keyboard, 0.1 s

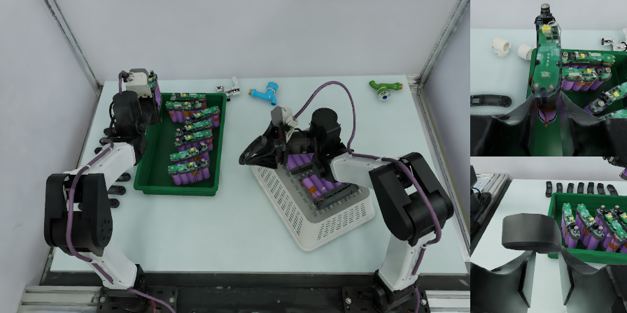R -5 763 492, -100 1 -7, -7 1 100, 26. L -286 775 686, 1 28 96, 100 0 -1, 22. Camera 963, -5 84 54, 100 6 0

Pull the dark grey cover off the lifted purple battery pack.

R> x26 L> a2 f3 s2 i1 x22
